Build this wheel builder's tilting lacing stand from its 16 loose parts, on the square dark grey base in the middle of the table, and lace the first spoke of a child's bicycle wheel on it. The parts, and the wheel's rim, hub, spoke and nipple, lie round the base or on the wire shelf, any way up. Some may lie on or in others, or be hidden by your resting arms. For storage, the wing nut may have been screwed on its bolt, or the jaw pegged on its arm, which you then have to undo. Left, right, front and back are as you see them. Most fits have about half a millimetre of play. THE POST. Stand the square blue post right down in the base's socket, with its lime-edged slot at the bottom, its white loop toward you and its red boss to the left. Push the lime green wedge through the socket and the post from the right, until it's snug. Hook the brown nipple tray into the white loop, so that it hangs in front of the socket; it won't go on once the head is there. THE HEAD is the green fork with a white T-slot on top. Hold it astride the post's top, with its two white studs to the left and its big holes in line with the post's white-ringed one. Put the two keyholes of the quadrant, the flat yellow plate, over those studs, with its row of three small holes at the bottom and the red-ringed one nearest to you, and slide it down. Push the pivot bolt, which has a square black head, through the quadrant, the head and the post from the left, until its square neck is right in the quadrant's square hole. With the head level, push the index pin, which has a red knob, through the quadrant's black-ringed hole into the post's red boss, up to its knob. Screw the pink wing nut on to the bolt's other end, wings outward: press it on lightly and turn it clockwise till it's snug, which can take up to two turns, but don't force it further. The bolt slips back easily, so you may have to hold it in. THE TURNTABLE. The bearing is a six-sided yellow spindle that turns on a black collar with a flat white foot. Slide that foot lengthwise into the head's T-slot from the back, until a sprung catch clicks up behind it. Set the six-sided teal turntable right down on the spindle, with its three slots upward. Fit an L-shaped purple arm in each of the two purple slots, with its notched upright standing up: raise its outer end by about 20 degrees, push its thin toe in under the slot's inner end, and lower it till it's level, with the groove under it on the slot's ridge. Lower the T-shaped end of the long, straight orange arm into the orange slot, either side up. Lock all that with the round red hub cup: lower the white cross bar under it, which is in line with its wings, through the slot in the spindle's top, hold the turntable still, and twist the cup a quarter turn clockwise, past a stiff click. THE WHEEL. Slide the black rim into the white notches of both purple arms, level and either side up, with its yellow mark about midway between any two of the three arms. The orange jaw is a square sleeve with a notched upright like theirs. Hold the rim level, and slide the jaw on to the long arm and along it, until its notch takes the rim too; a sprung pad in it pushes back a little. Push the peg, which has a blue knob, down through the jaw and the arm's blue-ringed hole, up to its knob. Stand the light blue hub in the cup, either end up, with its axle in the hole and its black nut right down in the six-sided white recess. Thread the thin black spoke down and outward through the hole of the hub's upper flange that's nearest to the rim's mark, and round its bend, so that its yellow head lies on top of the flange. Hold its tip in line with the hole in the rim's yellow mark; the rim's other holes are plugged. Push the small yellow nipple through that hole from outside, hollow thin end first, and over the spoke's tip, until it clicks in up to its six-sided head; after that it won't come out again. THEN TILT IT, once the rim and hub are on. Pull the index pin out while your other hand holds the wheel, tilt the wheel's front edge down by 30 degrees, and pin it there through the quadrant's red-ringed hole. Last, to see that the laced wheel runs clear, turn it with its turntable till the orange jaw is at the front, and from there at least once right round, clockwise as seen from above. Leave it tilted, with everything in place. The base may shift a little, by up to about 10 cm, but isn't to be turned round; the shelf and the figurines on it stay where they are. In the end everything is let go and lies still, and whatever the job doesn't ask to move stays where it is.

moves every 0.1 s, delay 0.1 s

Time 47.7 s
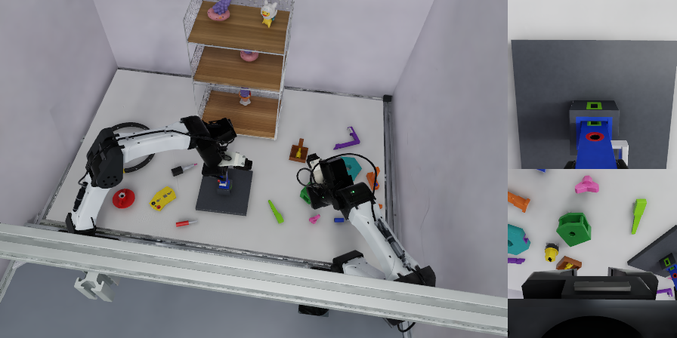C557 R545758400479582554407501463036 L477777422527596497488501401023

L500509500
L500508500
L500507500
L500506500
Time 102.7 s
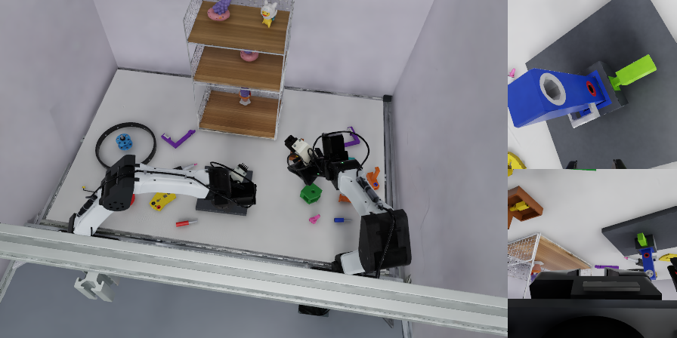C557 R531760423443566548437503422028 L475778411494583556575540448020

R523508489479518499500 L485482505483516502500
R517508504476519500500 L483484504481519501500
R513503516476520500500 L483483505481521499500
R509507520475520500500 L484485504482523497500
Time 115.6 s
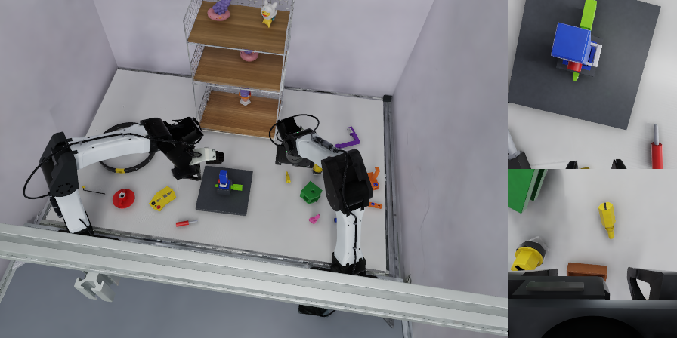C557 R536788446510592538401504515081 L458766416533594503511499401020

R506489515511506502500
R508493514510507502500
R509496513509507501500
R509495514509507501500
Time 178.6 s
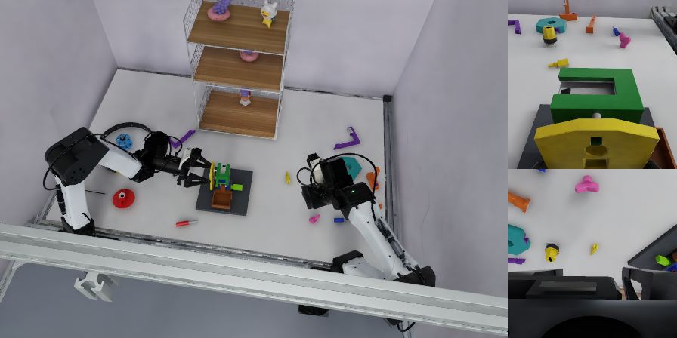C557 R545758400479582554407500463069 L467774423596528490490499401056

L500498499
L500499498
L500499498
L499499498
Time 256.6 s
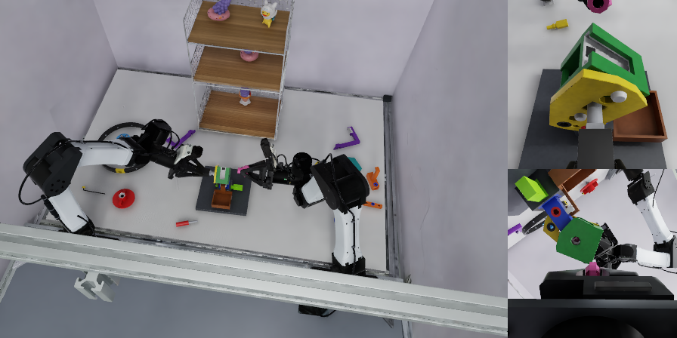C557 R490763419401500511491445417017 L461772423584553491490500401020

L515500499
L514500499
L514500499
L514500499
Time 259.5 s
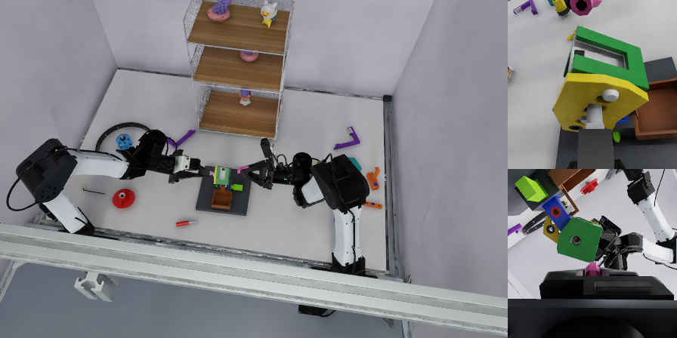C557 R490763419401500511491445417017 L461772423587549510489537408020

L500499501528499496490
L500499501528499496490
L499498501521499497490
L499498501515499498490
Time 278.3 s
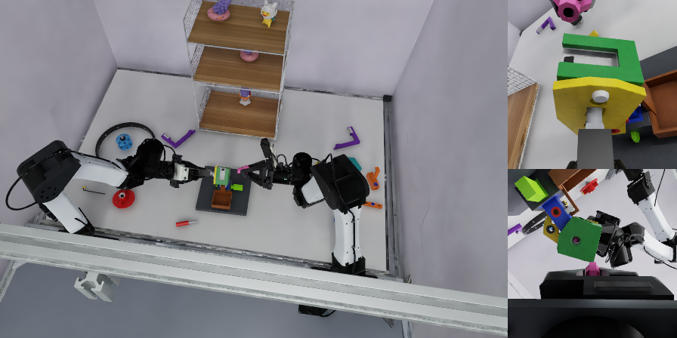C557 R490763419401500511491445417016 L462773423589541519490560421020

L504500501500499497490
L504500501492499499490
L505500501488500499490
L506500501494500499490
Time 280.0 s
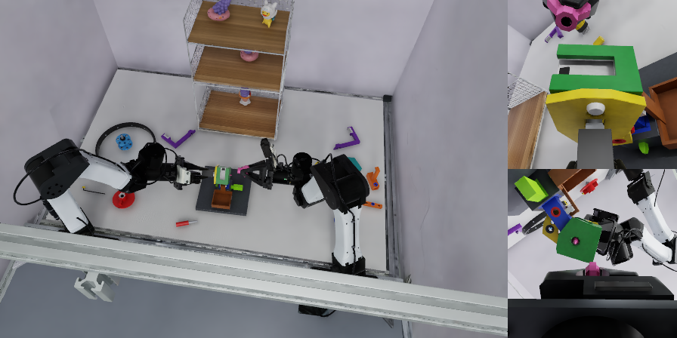C557 R490763419401500511491445417016 L464773423591537521491565424020

L502499500504498500490
L501499500503498500490
L500500500500500500490
L500500500
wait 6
L500500500501500500490
L501500500502500500490
L502500500
L503500500500500500490
L504500500
L504500499
L505500499493500501490
L506500499486500502490
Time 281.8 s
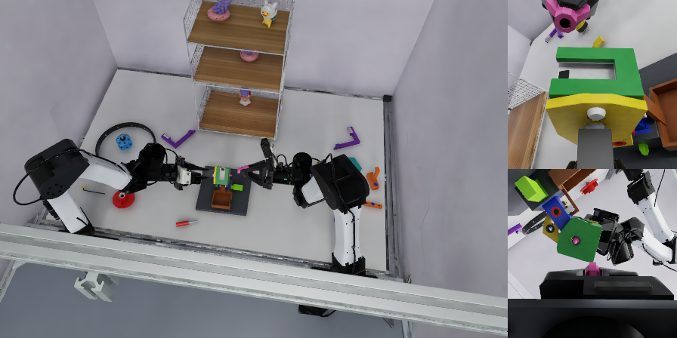C557 R490763419401500511491445417016 L464773423590537521491565425020

L506501499479500503490
L505501498475500503490
L503502497473500503490
L503502497472501503490
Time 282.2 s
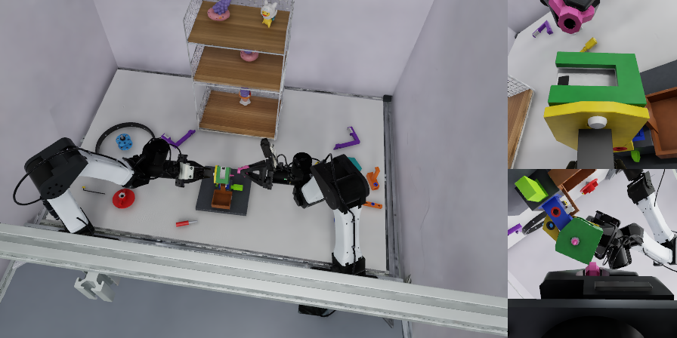C557 R490763419401500511491445417016 L466773423589542515489552415020

L503502497471500503490
L503502497471501503490
L504502496471501503490
L503502497471500503490
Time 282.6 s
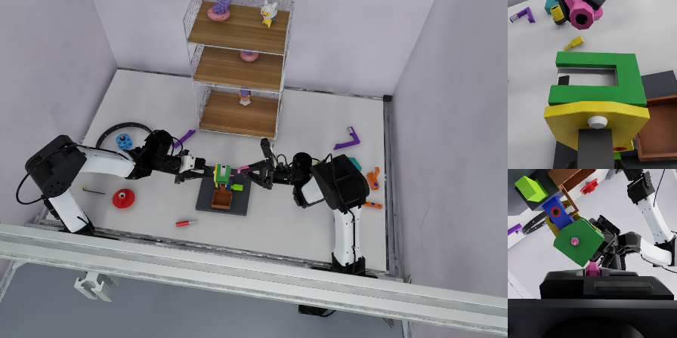C557 R490763419401500511491445417016 L466773423588548502488526404020

L503502497472500503490
L503502497472500503490
L503502497479500502490
L503502497486500501490
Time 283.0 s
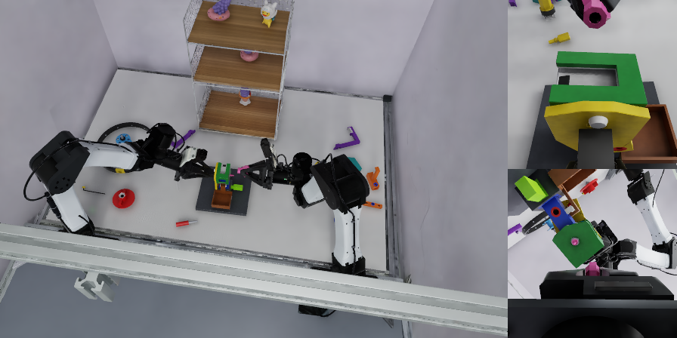C557 R490763419401500511491445417016 L466773423587549492488504401020

L503502497492500501490
L504501498494500501490
L504501498495501500490
L504502498496501500490
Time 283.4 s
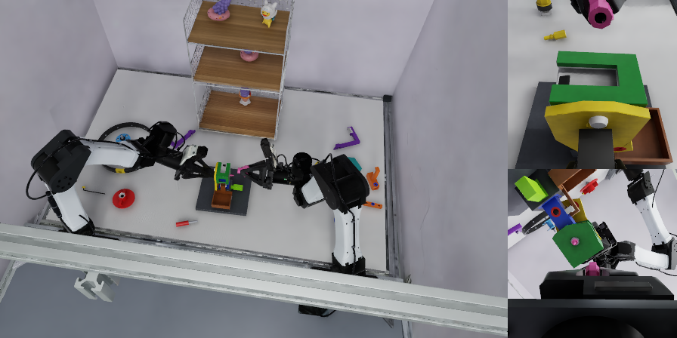C557 R490763419401500511491445417016 L466773423587549489489497401020

L500500500500500500490
L500500500500500500490
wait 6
R500501501506500500490
R499501501513500499490
R499502501517500498490
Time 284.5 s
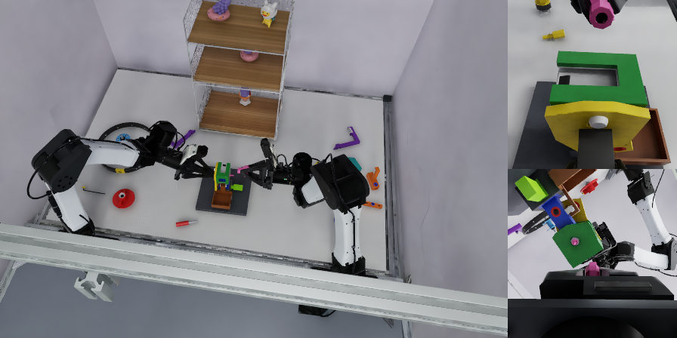C557 R490763419401500511491446416016 L466773423587549488489496401020

R498504501519500498490
R499505502519500498490
R498506502519500498490
R498505502519500498490
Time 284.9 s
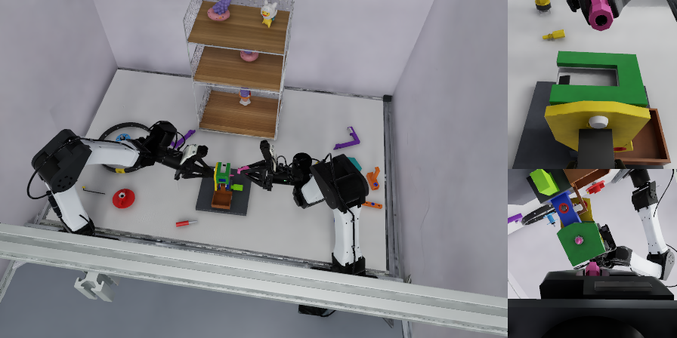C557 R490764419401500511490459409017 L466773423587549488489496401020

R498503502519500499490
R498503503519500499490
R498503503519500499490
R497503503519500498490
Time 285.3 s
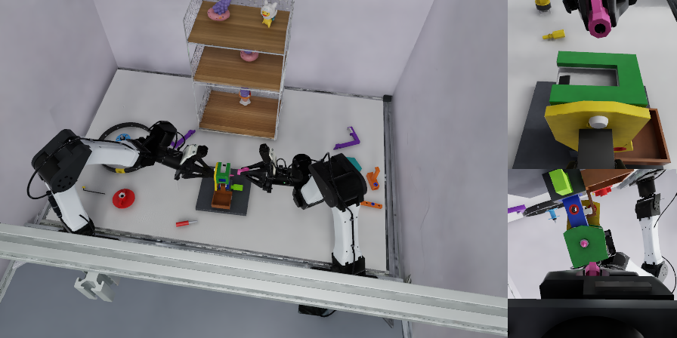C557 R490765419401500511489473404017 L466773423587549488489496401020

R497502503520499498490
R497502503520499499490
R497503503519499499490
R497504503517499499490
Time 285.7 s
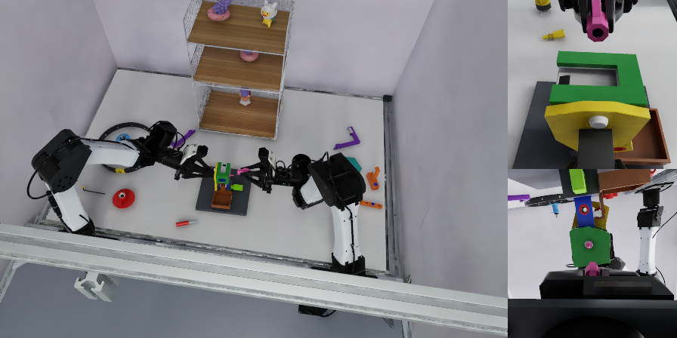C557 R490766420401500511489489401017 L466773423587549488489496401020

R497503502517499498490
R497501503517499499490
R497503502517499499490
R497503502512499499490
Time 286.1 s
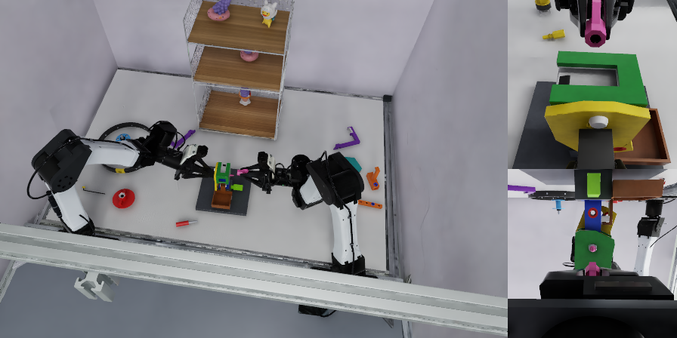C557 R490768420401500511489504401017 L466773423587549488489496401020

R497502502508499499490
R497499501506499500490
R497499501504499500490
R498500501
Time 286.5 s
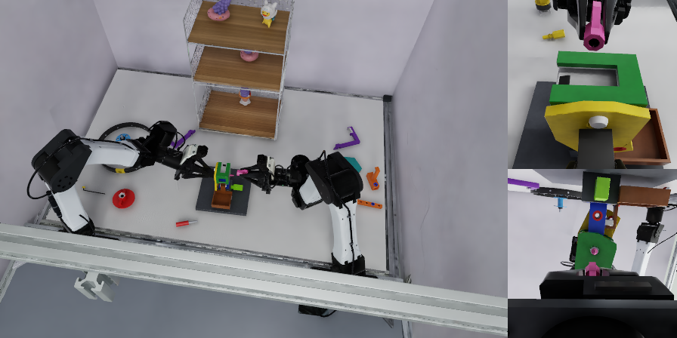C557 R489768420401500511489509401017 L466773423587549488489496401020

R498500501
R498500501
hold
hold
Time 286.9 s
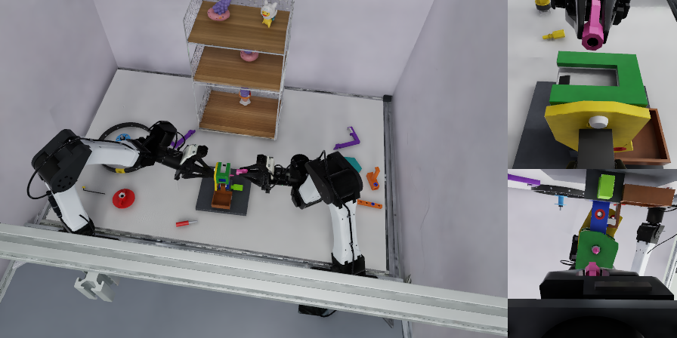C557 R489768421401499511489512401017 L466773423587549488489496401020

hold
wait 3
R500502500
R500504500501500501490
R499507500
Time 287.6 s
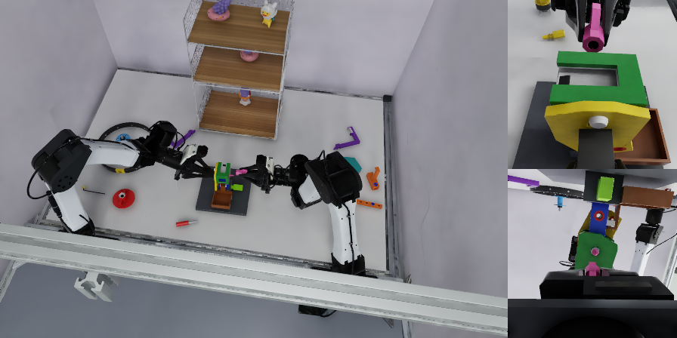C557 R489768420401500510490512401017 L466773423587549488489496401020

R499508499
R499504499
R498502500501501501490
R498503500
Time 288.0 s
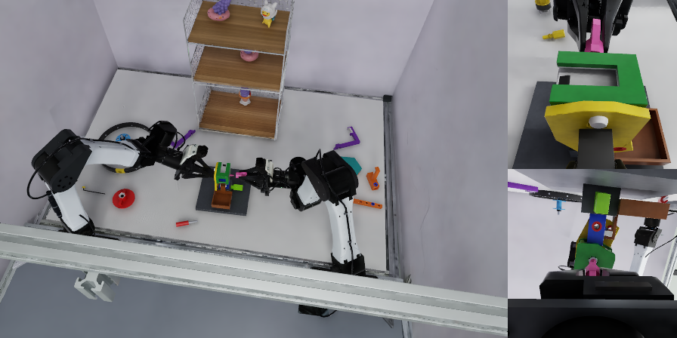C557 R489772420400500510490512401017 L466773423587549488489496401020

R498504500500501500490
R499502501
R500499502
R500498503
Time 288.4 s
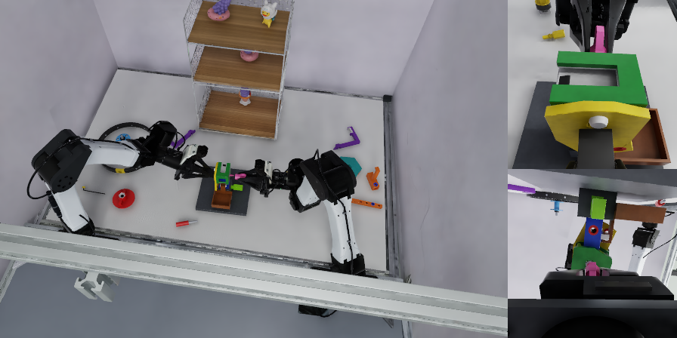C557 R488773419400500509491512401016 L466773423587549488489496401020

R500498503
R500499503
R500499502
R500499502
R500499502
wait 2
R499499501
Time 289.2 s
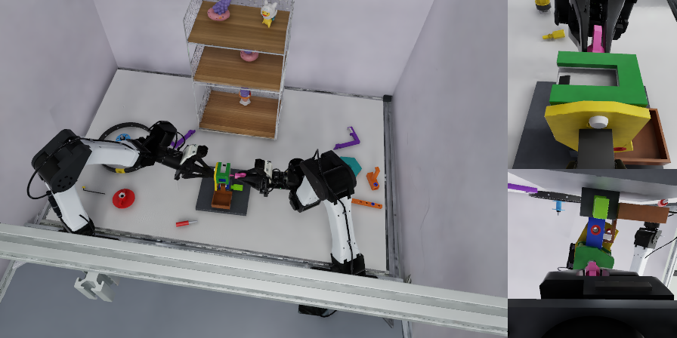C557 R488773420401500510490512401016 L466773423587549488489496401020

R498499501
R497499501
R496499501
R496500501
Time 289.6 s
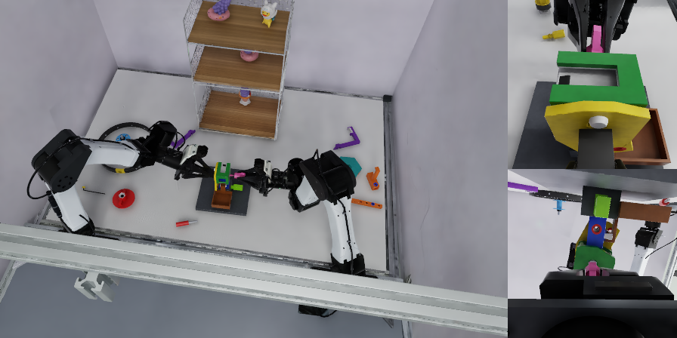C557 R487772420401499510490512401016 L466773423587549488489496401020

R496501501
R496501501
R495501500
R494500500
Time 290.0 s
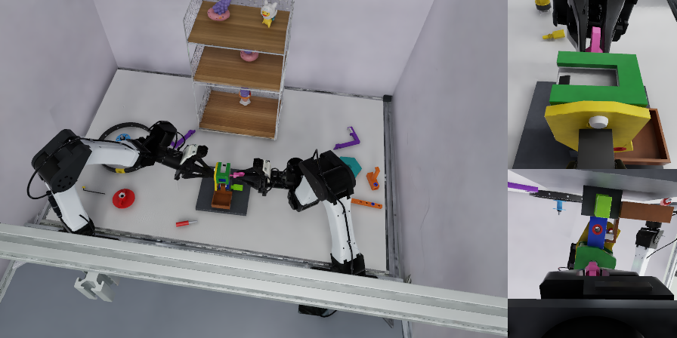C557 R486772420401500511489512401016 L466773423587549488489496401020

R494499500
R495499500
R497499500
hold
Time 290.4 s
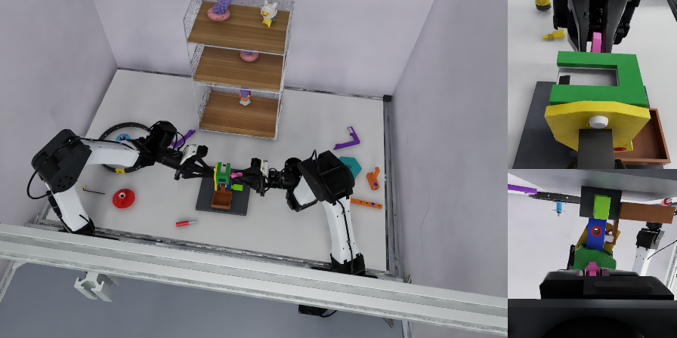C557 R485773420401500511489511401016 L466773423587549488489496401020

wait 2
R499494499
R499490499
R499494504
R499498509
R498503505
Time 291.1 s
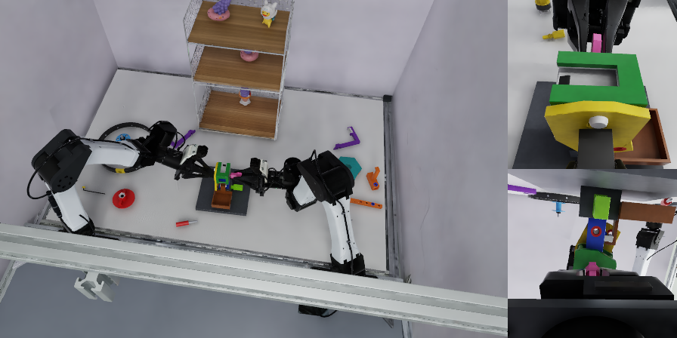C557 R484773420401500510490510401016 L466773423587549488489496401020

R498508499
R499504494
R500499491
R500494495
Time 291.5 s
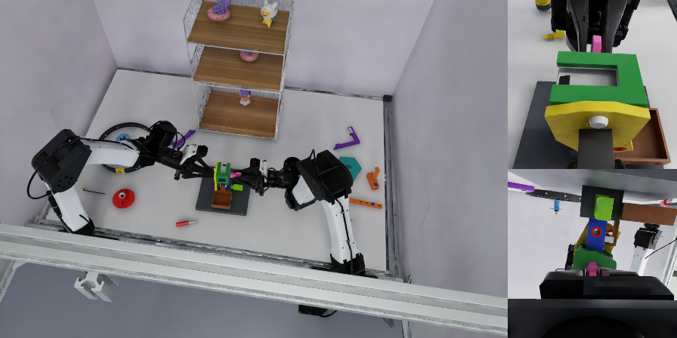C557 R484773421400499509491512401016 L466773423587549488489496401020

R501490499
R501493499
R502496499
R502499500
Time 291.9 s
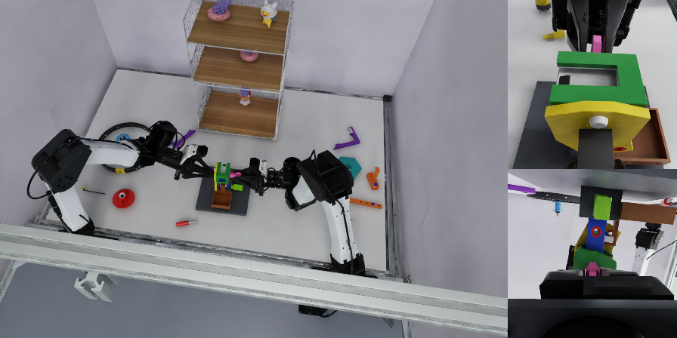C557 R484773421401500510490511401016 L466773423587549488489496401020

R502499500
R503499499
R503499499
R503499499
R500500500500500500490
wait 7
R500500500485500502490
R500500500470500503490
R501500500456500505490
R501500500448500506490
